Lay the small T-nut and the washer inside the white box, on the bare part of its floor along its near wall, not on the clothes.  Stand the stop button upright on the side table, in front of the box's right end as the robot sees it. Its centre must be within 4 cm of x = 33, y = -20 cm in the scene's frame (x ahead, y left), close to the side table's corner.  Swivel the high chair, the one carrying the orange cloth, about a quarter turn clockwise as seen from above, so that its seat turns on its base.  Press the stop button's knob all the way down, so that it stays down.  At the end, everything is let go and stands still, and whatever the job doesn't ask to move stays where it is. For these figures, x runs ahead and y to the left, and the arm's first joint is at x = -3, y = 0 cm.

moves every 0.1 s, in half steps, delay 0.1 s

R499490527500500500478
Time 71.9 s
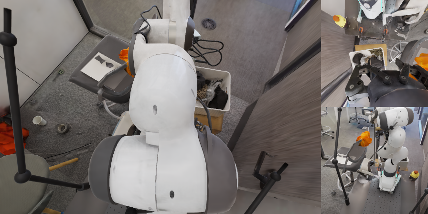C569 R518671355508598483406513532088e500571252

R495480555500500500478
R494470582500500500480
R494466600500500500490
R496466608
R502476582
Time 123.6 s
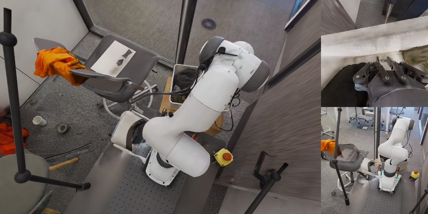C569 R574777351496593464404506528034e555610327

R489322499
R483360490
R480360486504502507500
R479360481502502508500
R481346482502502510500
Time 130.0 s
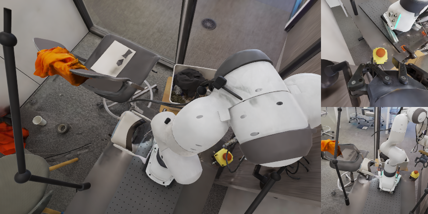C569 R588717272446578469448498585071e544575279

R469522477498502500500
R474518480
R478516479
R481514480
R480514478
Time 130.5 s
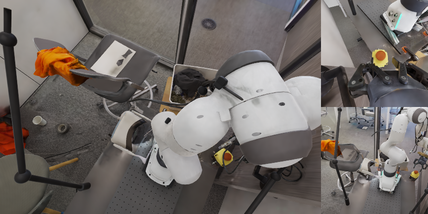C569 R584720270445578470449497586071e544575279

R478514479
R478514477
R480512478
R484508479
R489506482
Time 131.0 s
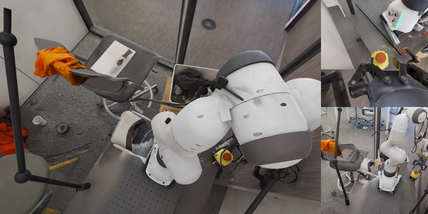C569 R582722269444578471450496586071e544575279

R493504481
R494502483
R494502483
R494502483
R494502485496498499460
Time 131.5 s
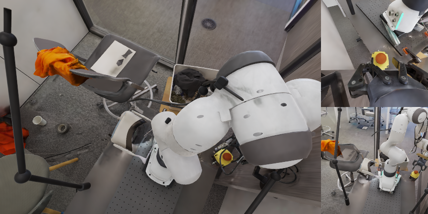C569 R581722268445578470449497586071e544575279

R495500489498498499460
R499498494498500499460
R500498500498500499460
R500496502500500498460
R500496502500500498460
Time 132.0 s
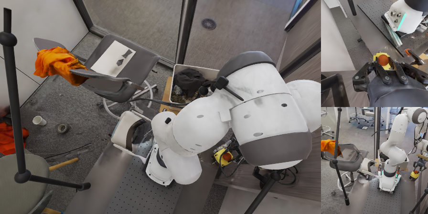C569 R581723266445578469449498586041e544575278

R500496502500500498460
R500496502500500498460
R500496502
R501496504
R500496502
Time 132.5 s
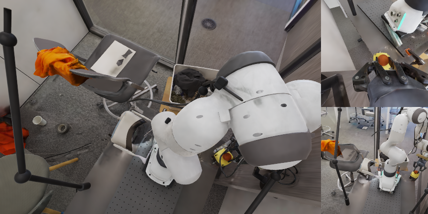C569 R581723267446578469449499586041e544575278

R500496502
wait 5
R512484516500504502490
R527468532500506502490
R532468562500518502490
R535472590500528502490
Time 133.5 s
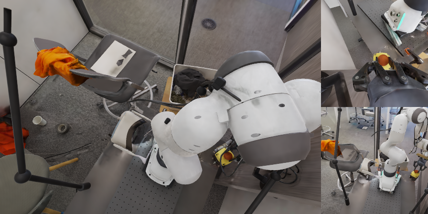C569 R583720269446579470450499587041e543574279

R529484598501532504490
R526492603501536506490
R524500605500538506490
R525506599500538508490
R526510603500538508490
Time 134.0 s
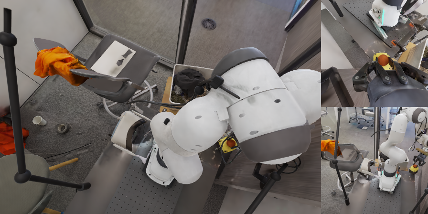C569 R586716286442580482469499595041e544575281

R527512607500538508490
R526512603500538508490
R527510607500538508490
R527510609502540508490
R526510603502538508490
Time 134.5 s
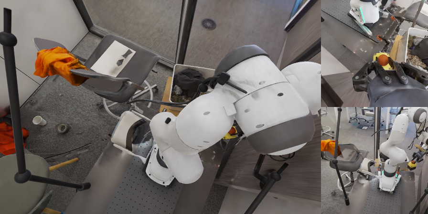C569 R590716303439579495491499600041e547577285

R525526601502540508490
R525542599502544508490
R522544579502536508490
R521570559501534506490
R519590543501534506490
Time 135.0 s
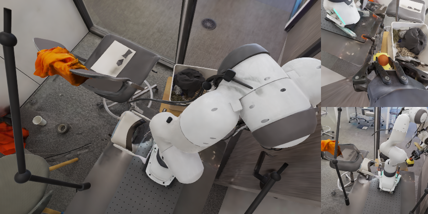C569 R591720316439578509513498599041e552581288

R517604537501536504490
R515614527501534504490
R514618521501534504490
R513620517501532506490
R514620521503526505490
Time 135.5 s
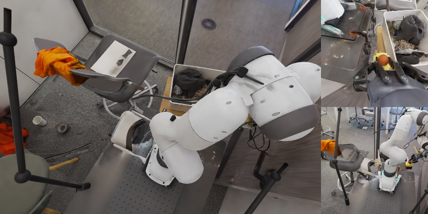C569 R592736319441578520531500595041e560587292

R515614525503520503490
R516604529505514503490
R516590529507512502490
R515570525507508502490
R516560523508506500490
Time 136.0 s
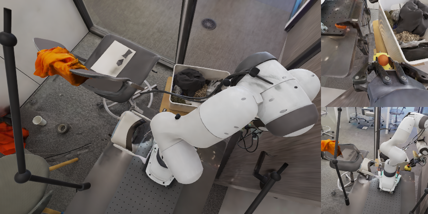C569 R592751321442578523539502592041e568596296

R516554521508504500490
R514550521508504500490
R512548522508504500490
R509546520507504502490
R509546518507504502490
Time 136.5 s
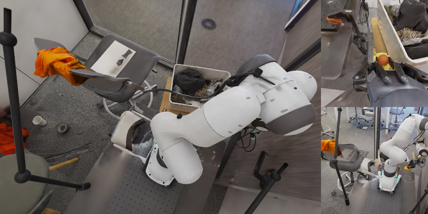C569 R593755322442578523539501592041e571600297

R509546518507504502490
R509546518508504500490
R507540519508504500490
R506534517508504500490
R506528515507504502490
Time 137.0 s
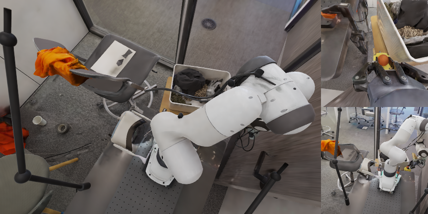C569 R594758323442578523539501592041e573603298

R505526513507504502490
R505524513507504502490
R502522510507504502490
R501518506
R501510504
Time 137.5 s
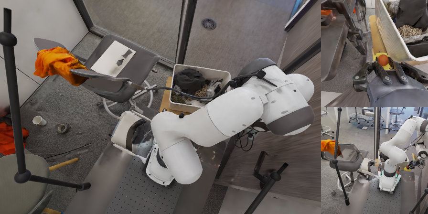C569 R594761325442577527541499591041e574605298

hold
R500496502
R500494502
R498494500
R498494499
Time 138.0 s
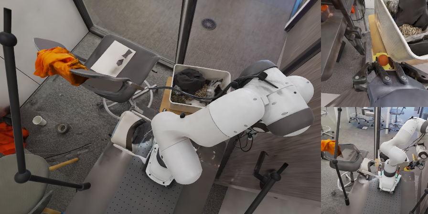C569 R595762325442577527541499591041e575606298

R498494499
R498494499
R498494499
R498494499
R498494499
R496494499
R495494497
R495496497
R493496498
R493498498
R495498497
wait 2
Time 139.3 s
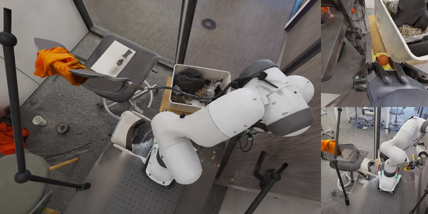C569 R594762325442577527541498591041e575606298

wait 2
R504508501
R507516502
R507528502
R507540502
R509552502
R511558503
R514560505
R516552506
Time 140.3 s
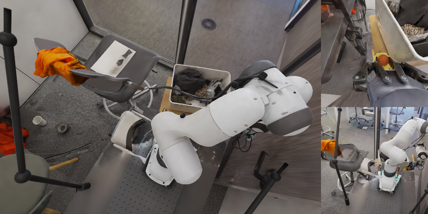C569 R593764324441576527541500591041e576608298

R516552508
R516554508
R516558508
R516564508
R516568508
R516568508
R516568508
R516568508
R516568508
R516568508
R516568508
R516568508
R516568508
R516568508
R516568508
R512536505
R509502504
R509502504
R507502504
R507504502501500496519
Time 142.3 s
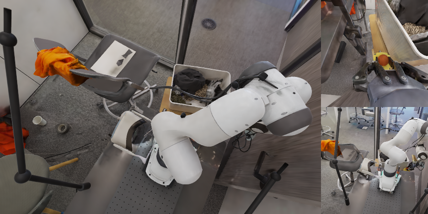C569 R593765325441576527541500591041e577609298

R505506503501500496519
R505506503501500496519
R504508501501500496513
R502508501501500496505
R500510500
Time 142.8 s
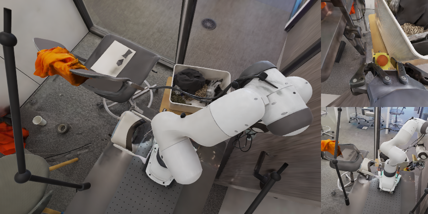C569 R594764325442576527541499591060e576608298

R500510500
R500506502
R500504502
hold
hold
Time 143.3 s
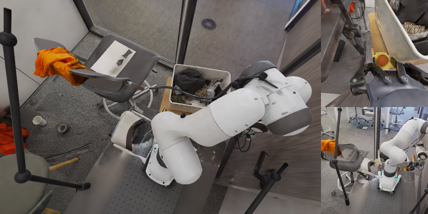C569 R594765325443577527541499591060e576607298

hold
R501474496
R500444492
R500400494
R499360494
R500338506495500495500
R500330518486500487500
